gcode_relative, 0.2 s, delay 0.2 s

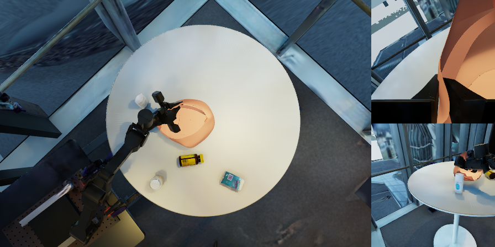R 678 101 114, 96 -16 -24, -25 -85 -45, 3. Camera 554 -73 1185, 7 9 -99, 72 -70 -1

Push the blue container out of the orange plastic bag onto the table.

G91 G1 X-0.2 Y-0.1 Z-3.1 A0.0 B0.0 C0.0 S0.0
